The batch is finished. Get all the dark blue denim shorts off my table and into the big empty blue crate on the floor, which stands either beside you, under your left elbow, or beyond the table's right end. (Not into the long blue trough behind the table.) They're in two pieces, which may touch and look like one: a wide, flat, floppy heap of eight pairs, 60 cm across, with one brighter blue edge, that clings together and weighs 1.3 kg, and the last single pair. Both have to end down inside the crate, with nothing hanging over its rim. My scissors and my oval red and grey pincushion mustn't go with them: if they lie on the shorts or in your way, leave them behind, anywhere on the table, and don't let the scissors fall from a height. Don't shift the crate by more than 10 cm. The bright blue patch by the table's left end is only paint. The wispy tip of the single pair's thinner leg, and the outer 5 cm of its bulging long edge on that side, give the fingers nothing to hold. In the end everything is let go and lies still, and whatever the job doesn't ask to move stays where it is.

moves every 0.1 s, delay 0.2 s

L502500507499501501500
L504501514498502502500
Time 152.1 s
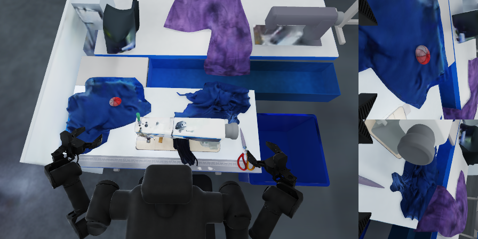C571 R598763310467557575592500540108e568741192 L379773333533560573592496461108e396753216

L507501525496503503500
L509502532495504503500
L511501534495505504500
L510502533494505504500
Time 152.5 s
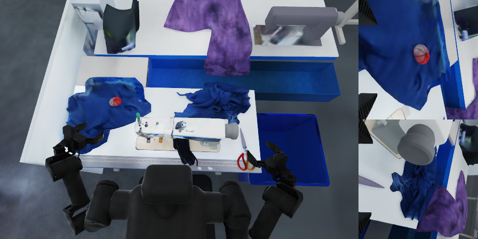C571 R598763310467557575592500540108e568741192 L381773340534564569591497458108e391752222

L511501534494505504500
L510502534495505504500
L510502534495505504500
L509502534495504504500
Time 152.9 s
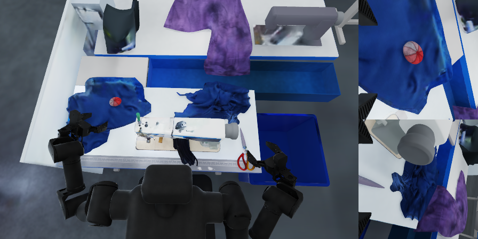C571 R598763310467557575592500540108e568741192 L385773353535571561588498452108e382747237

L509501532495504504500
L506501520497503502500
L504500516498502502500
L504501516497502502500
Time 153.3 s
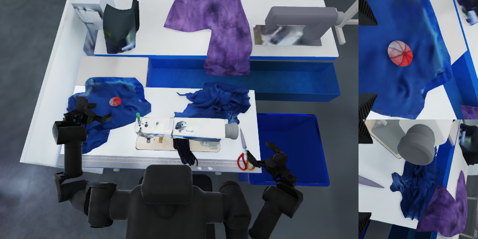C571 R598763310467557575592500540108e568741192 L389774365535577554585499447108e377742252

L504500516497502502500
L502500513498501502500
L502501510498501501500
L501501508
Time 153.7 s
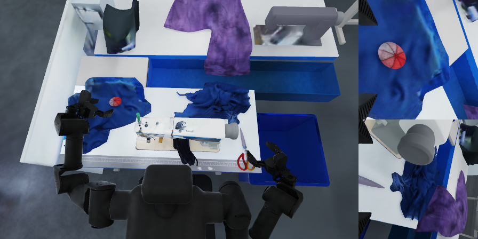C571 R598763310467557575592500540108e568741192 L391774371534579550583500444108e377738260

L501500507499501501500
L501500506
L501500505499501501500
L500500505
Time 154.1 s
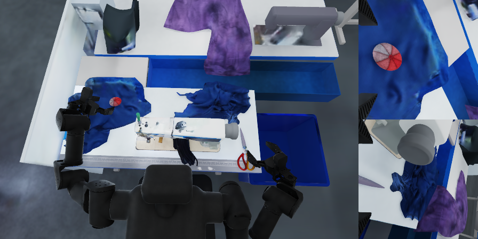C571 R598763310467557575592500540108e568741192 L392775375534581548582499443108e377736264

L500500506
L500500504499501501500
hold
hold
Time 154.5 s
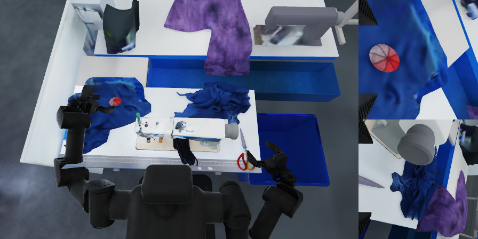C571 R598763310467557575592500540108e568741192 L393775377534582547582499442108e377736267

hold
hold
L501505503
L503510507
L508520513
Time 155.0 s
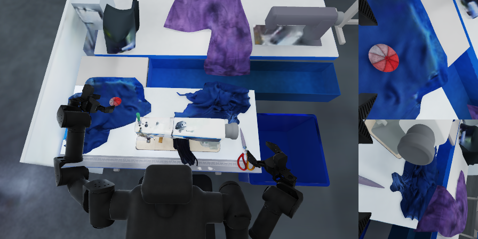C571 R598763310467557575592500540108e568741192 L393775377534582547582500442108e378735268

L510526517
L509523513
L506518511500499500488
L506517511500499500488
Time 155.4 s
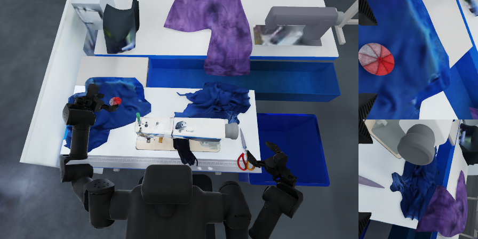C571 R598763310467557575592500540108e568741192 L396784382534582546581499442108e382737271

L506511506500500500460
L502504502500500500460
L499500501500500500460
L499500501500500500466
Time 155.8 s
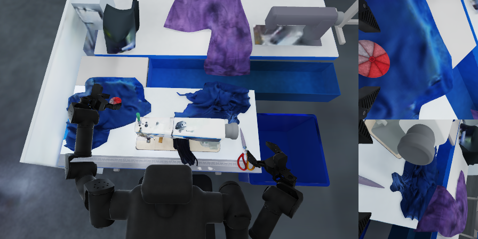C571 R598763310467557575592500540108e568741192 L398788385533582547582499442083e385739273

L500500501500500500479
L501500500500500500482
L500500500500500500483
L500500500500500500483
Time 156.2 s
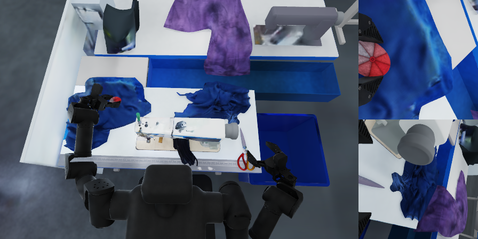C571 R598763310467557575592500540108e568741192 L397788385533582547582499442058e384739274

L501493498
L501486496
L502471492
L502460488
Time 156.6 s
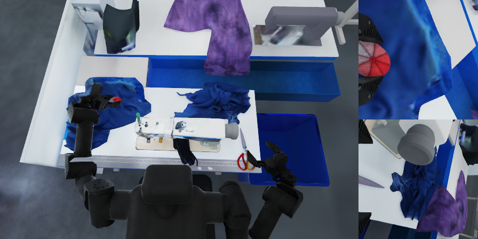C571 R598763310467557575592500540108e568741192 L398786385533582547582499443058e384738273

L502472493
L501490499
hold
hold
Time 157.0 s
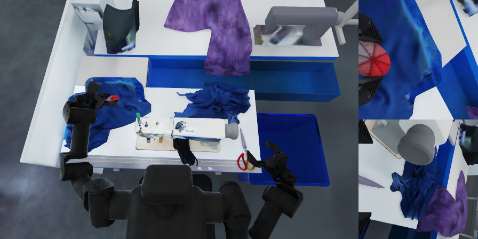C571 R598763310467557575592500540108e568741192 L398776382533582547582500443058e380736271

hold
L505501485500502500490
L508503470500504500490
L507504466500504500490
L507504466500504500490
L508503464500504500490
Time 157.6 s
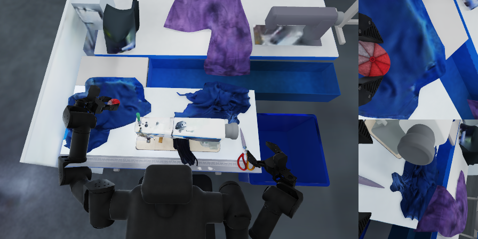C571 R598763310467557575592500540108e568741192 L401776373535582546579500439058e379738264

L508503465500504500490
L508503466500504500490
L508503465500504500490
L507503466500504500490
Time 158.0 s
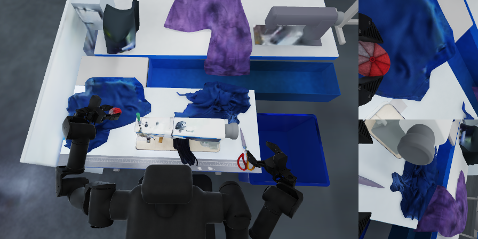C571 R598763310467557575592500540108e568741192 L404777361537582544576500435058e377740254

L507503465500505500490
L509503464500505500490
L508503466500504500490
L508503466500504500490
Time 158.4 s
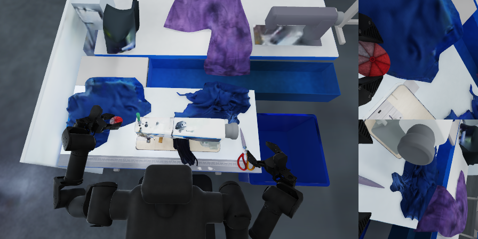C571 R598763310467557575592500540108e568741192 L407778347540582541572500431058e376742241

L507504465500504500490
L507504466500504500490
L507508466500504500490
L507512467500503500490
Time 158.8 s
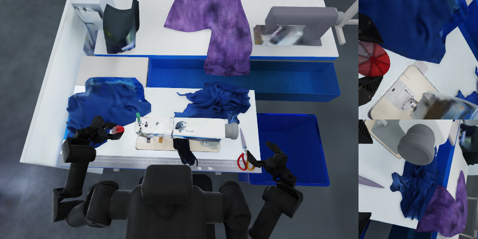C571 R598763310467557575592500540108e568741192 L411780331543581538567499426058e377742227

L506514468499503500490
L505517473500503501490
L504518478
L504517482499501500490
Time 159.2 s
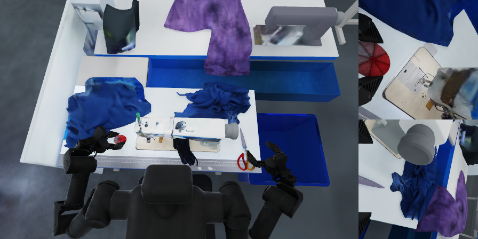C571 R598763310467557575592500540108e568741192 L413784320545581537564499423058e381742216

L502513486
L501512489500501500490
L500507493
L498507496
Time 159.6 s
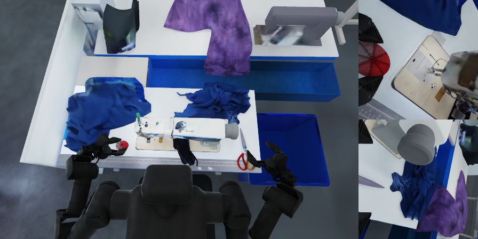C571 R598763310467557575592500540108e568741192 L415790314546581535562499421058e384741208

L498507498
L499509497
L500507498
L500507498
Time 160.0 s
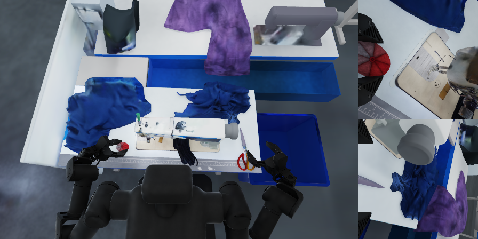C571 R598763310467557575592500540108e568741192 L415793312546581535562499421058e385741206

L499506498
L499506497
L499506498
L500504498500501501528
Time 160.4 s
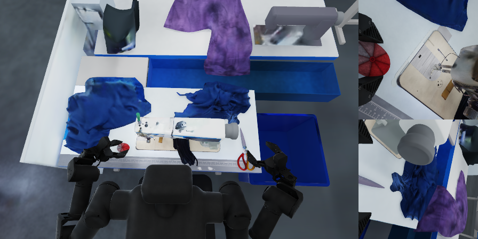C571 R598763310467557575592500540108e568741192 L415795311546581535562499421058e386741205

L500502499500501501528
L499501500500500500523
L499501500500500500509
hold
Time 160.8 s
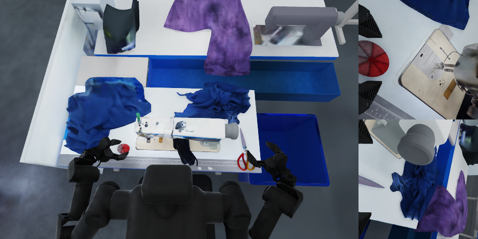C571 R598763310467557575592500540108e568741192 L416796311546582535561499421083e386740205

hold
hold
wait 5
R502501505499500500489 L497495498
R503502509499500500489 L494490496
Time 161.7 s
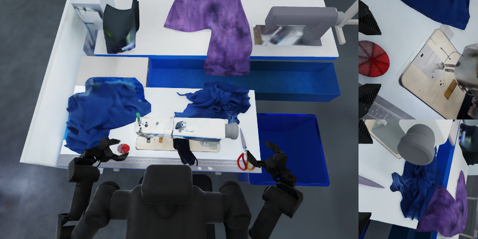C571 R598763310467557575592500540108e568741192 L415796311546582535561499421084e386740205

R504502512499499499491 L494487495
R504502512498499499500e522493504 L494488494
R504502513e523491504 L494488494
R503504509497499500500 L494489495
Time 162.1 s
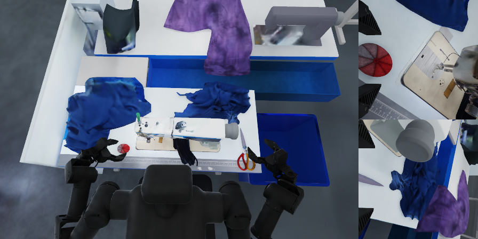C571 R599764313467559574591500540097e572741194 L413793310546582535561500421084e385739204

R504504510497499500484 L493488497500499500500
R504502513498499499484 L493488499499498501500
R504502514498500499487 L493487500
R505503514498500499494 L493486500500498501500
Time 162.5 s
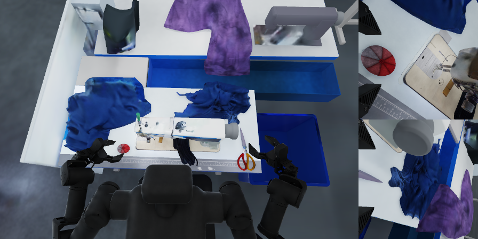C571 R601765318467561572591500541091e580739197 L410788308545582535562499422084e385738202

R505502514 L492486501
R505503514498499500500 L493487500499498501500
R505503514e517496514 L493487500
R504502512498499499500 L495488501
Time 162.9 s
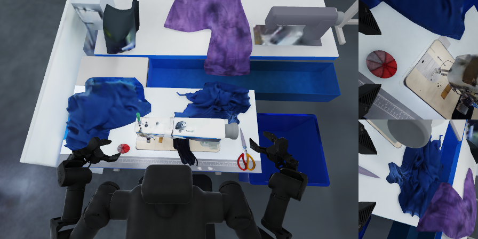C571 R603766324467564570591501542082e586738202 L406783308543583535565499424084e384737203

R503502511498500499486 L494489502499498501500
R503502513498500499486 L493488503499497501500
R503503513498500500488 L493486505500498502500
R504502513498500500495 L492487504499498502500
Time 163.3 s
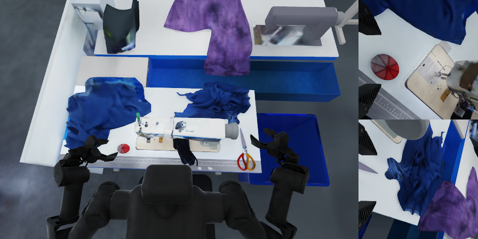C571 R604767328468566568591501542072e592737207 L403778308541584535567499425084e381736204

R504502513 L492487504499498501500
R504502514498499499500 L492487504499497501500
R503503513 L493487504499497501500
R503502514498500499500 L493486504500498502500
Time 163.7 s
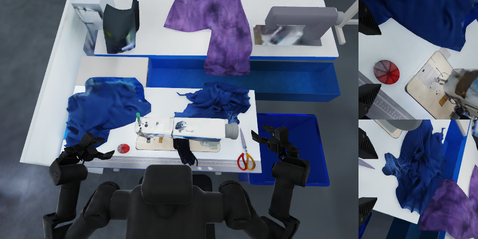C571 R606768333468568566590502543068e596737213 L399774310537586535570499428084e378734207

R502502508 L496491503
R502501509499500500488 L500496501
R503504512498501500488
R503503515498501499491
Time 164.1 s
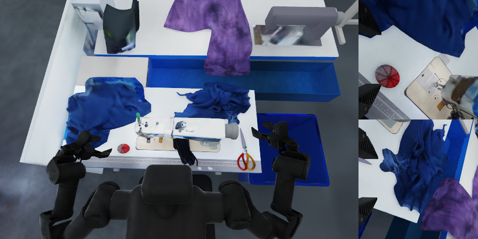C571 R607768337468570564591502542065e599736218 L398771311535587536571500429084e376733209

R501502515498500499500
R502503515498500500500
R502503515498500500500
R502503515497501500500
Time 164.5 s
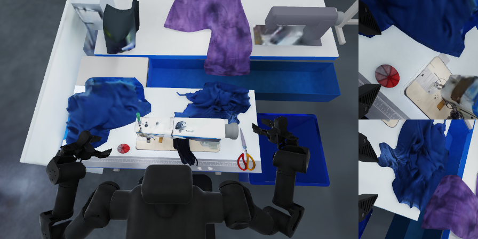C571 R608770343470572563591502542057e602735223 L398771311535587536571500429084e376733209

R501502511
R501502512499501499492
R501503513498501499492
R500503514497501500493
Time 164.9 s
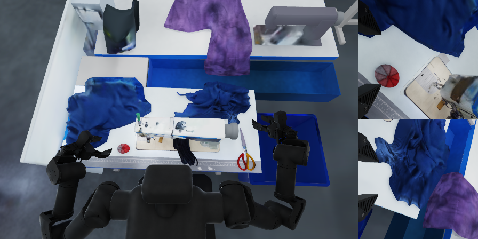C571 R609771348471574561592503540055e605733230 L398770311535586536571500429084e376733209

R501503515498502500500
R501503515498502499500
R500503515497501499500
R500502516
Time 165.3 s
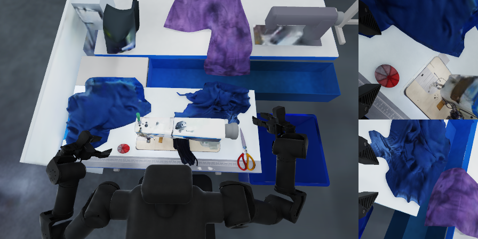C571 R610772353473576559592504538049e606732236 L398770311535586536571500429084e376733209

R501502512499501500500
R500503511498502500494
R500503513497502499494
R499502515498502499500
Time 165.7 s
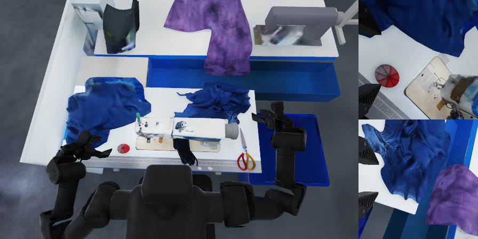C571 R610774358474578557593504536048e607731242 L398770311535586536571500429084e376734209

R499502515498502500500
R499503515498502500500
R500503515498502499500
R500503515497502499500
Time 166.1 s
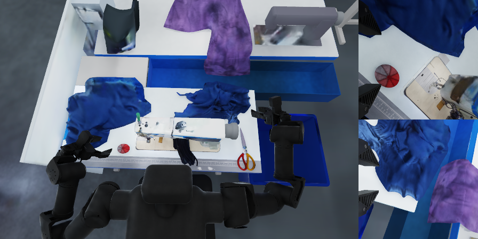C571 R610775364477580555594504533043e607730250 L398770311535586536571500429084e376734209

R501502512
R501501512499502499495
R502504513498503499495
R499504514497503499500
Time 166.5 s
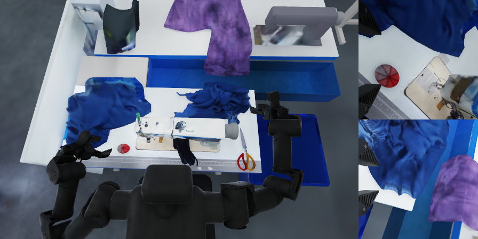C571 R610776369479582553595505531043e606729257 L398770311535586536571500429084e376734209

R500504515497503499500
R499503516497502499500
R500504515497502499500
R500503515498503499500
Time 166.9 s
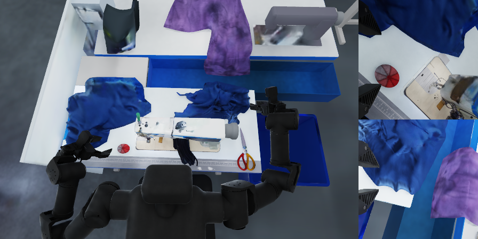C571 R610778374482584550596504527039e604728264 L398770311535586536571500429084e376734209

R500503511
R499505509497502500500
R500507509496504499500
R498506510496504498500
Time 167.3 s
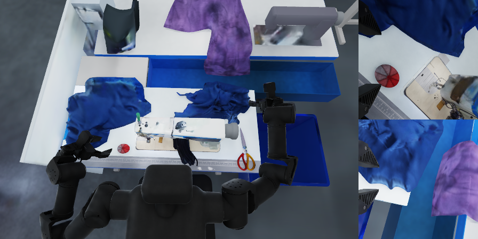C571 R611780379485587548597504523039e601726272 L398770311535586536571500429084e376734209

R498505509496503499500
R499505508497503499500
R500505507497503499500
R499505506497502499500e495493512
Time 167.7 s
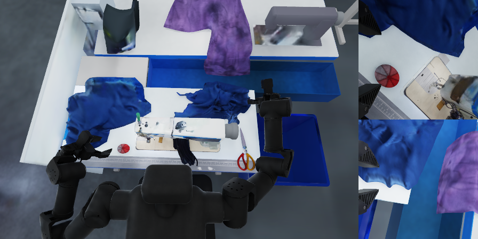C571 R611783383489589544598503517039e598724278 L398770311535586536571500429084e376734209

R500502505
R500502503498502499500
R501504503498503499500
R499505503498502499500
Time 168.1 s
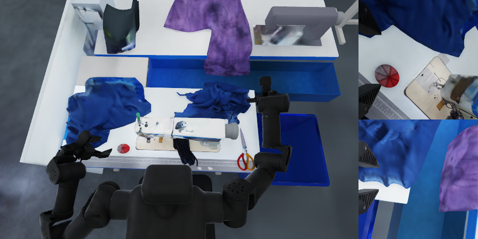C571 R611785384492591541599503515039e596722283 L398770311535586536571500429084e376734209

R500504503498502499500
R500504503498502499500
R499504503498502499500
R500504502497502499500
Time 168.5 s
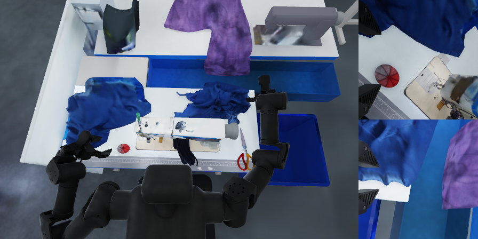C571 R610786385494592539599502512039e594721286 L398770311535586536571500429084e376734209

R500504502497502499500
R500503502498502499500
R499504502498502499500
R500504502498502499500
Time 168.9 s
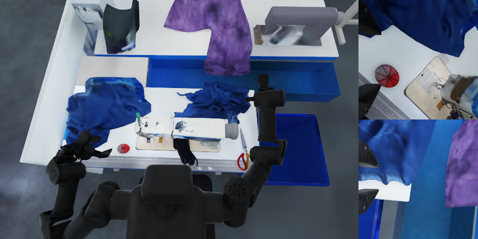C571 R610788386496593535600501509039e591720289 L398770311535586536571500429084e376734209

R499504503498502499500
R500503503498502499500
R499502502e500494504
Re503495501
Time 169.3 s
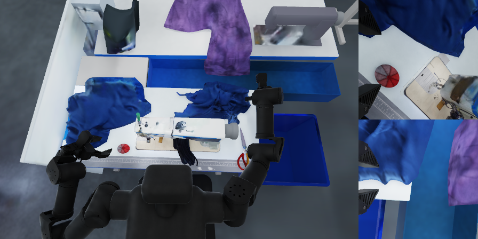C571 R610790387498594533600500506039e589719292 L398770311535586536571500429084e376734209

R503499499
R502499500
hold
hold
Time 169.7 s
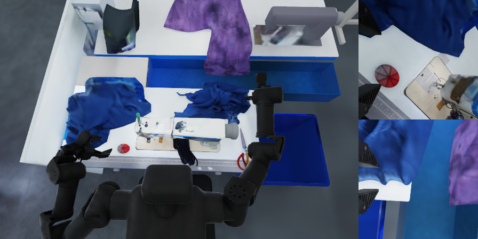C571 R610790387498595532600500506039e589718293 L398770311535586536571500429084e376734209

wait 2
R500502500
R501504500500502500500
R501503499
R500504499
R501505499500501500500
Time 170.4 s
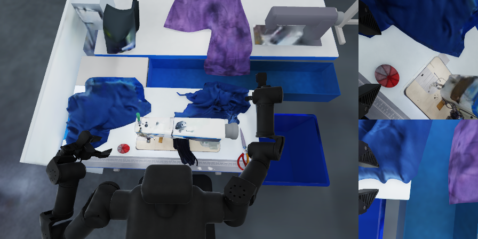C571 R611790387499594533600500504039e589718293 L398770311535586536571500429084e376734209

R501506499500502500500
R501506499
R501504500
R501504500500501500500
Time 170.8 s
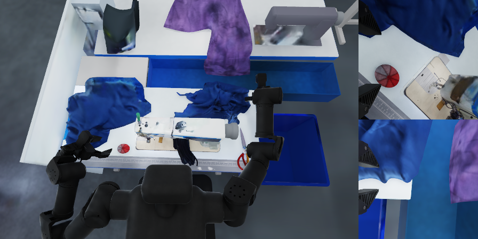C571 R611792387499594533600500503039e588718293 L398770311535586536571500429084e376734209

R501504500
R501505500
R501506499500502500500
R501504499
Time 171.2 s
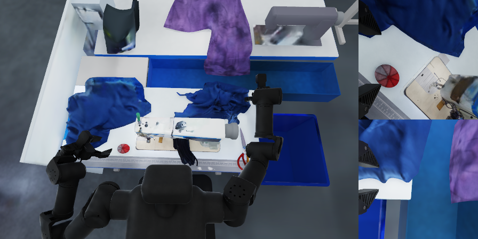C571 R611793388499594533600500502039e588719293 L398770311535586536571500429084e376734209

R500505498e503498499
R500507498e503498499
R500500500
R500500500500500500500
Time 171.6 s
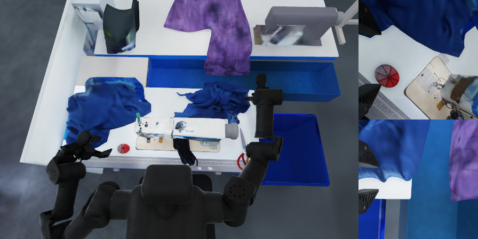C571 R611794388500594534600500500039e588719293 L398770311535586536571500429084e376734209

hold
hold
R500501499500500500462
R500501499500500500462
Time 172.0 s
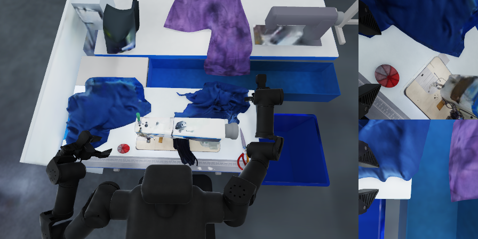C571 R611794388500594534600500500039e588718293 L398770311535586536571500429084e376734209

R501502499500500500472
R501500500500500500491
R501500500500500500492
R500500500500500500492
